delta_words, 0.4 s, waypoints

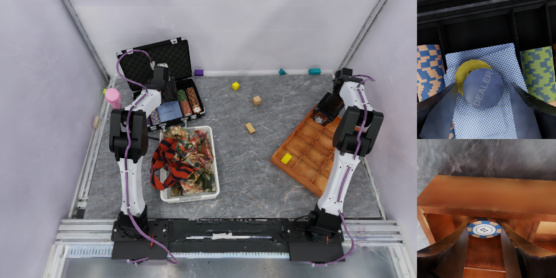R 463 935 620, 4 98 18, 74 9 -66, 38. L -215 897 725, -10 72 69, 99 1 14, 61. Camera 960, -2 87 49, 100 2 0

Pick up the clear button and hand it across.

R right 1 away 2 tipaway 1 open 11 L left 1 down 1 near 1 tipaway 0 close 23
